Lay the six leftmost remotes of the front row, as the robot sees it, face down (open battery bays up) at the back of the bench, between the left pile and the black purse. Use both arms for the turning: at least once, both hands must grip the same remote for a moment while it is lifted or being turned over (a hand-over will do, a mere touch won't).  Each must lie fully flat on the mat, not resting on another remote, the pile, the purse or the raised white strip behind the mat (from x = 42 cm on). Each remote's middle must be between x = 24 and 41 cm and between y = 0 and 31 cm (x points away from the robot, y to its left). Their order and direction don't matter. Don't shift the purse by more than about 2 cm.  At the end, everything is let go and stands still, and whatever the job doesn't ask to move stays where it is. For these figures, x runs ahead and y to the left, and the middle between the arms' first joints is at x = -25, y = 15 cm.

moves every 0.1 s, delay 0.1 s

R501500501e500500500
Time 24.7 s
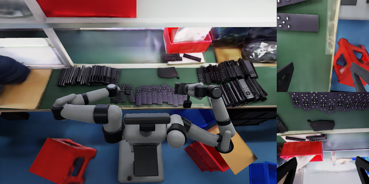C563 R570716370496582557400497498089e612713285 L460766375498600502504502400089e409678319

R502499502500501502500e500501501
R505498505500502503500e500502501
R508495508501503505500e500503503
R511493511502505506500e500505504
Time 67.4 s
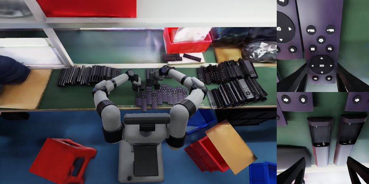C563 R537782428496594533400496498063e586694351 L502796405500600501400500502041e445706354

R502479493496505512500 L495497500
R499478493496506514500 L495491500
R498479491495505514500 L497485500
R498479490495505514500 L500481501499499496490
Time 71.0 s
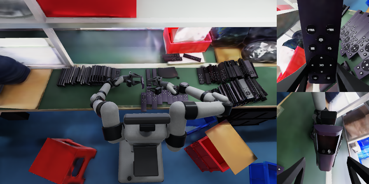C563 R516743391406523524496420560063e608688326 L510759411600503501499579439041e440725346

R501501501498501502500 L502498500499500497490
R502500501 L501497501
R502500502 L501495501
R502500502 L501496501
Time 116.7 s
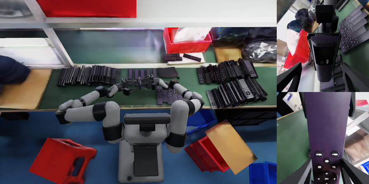C563 R504754402400501498498422562041e588719344 L498743391593521529501579438063e406696318

L500498501
hold
hold
hold
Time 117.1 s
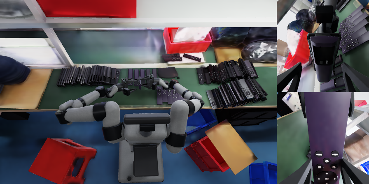C563 R504754402400501498498422562041e588719344 L498743391594521529502579438063e407697319

L509503503
L518506505500499501500
L522507505
L520507502
L515506501
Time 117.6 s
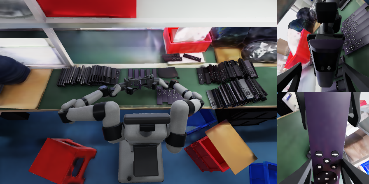C563 R504754402400501498498422562041e587719344 L505744394593520531503579439063e408701321

L510505499
L504505499499500502469
L501505499499500502469
L500503499499500501482
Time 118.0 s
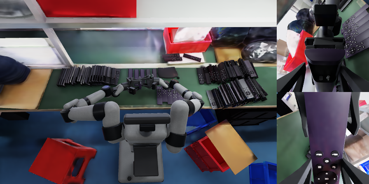C563 R504754403400500499499422562041e587719344 L508745394593520530502579439046e409703322

L500502499500500501492
L500501499500500501492
L500501500500500501492
L499502501
L499502500
R500500499500500500518
R500500499500500500518
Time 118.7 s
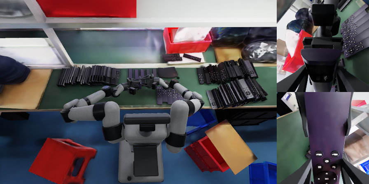C563 R504753403400500499499422562043e587718344 L508746394593521530502579438041e409703322

R500500500500500499513
hold
hold
hold
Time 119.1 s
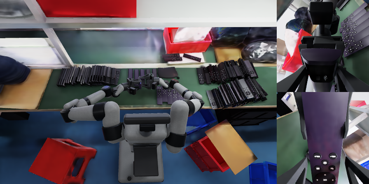C563 R504753403400500498499421562057e587718344 L508746394593522530502579438041e409703322

hold
R506501500500500500523 L496499500
R513501501500500500523 L492499500
R526501501500500500514 L485502505501501504490
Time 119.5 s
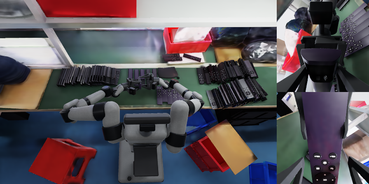C563 R504753402400500498499421562072e588718344 L507746393593522530501579438041e409702322

R537501502 L480505510503503508490
R533500503 L481505511503502507490
R532499503 L484505512504503510490
R534499502 L485510512505505514490
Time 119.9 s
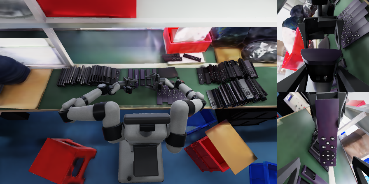C563 R516754402400500498498422563079e590716343 L500748396591529528493580440041e408700322

R529500502 L486506514505504512490
R528500502e501499500 L488506516505505512490
R531499500e498500501 L487512516506507516490
R526501501 L484514521507507518490
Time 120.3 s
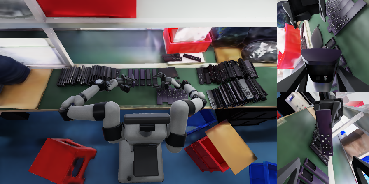C563 R530752403400500498498422562079e590715343 L492754402584549524469579447041e409698325

R517503501 L485512521507507518490
R506501499 L487514521507507518490
R502502497 L488515521507507517490
R500502497 L489516520507507517490
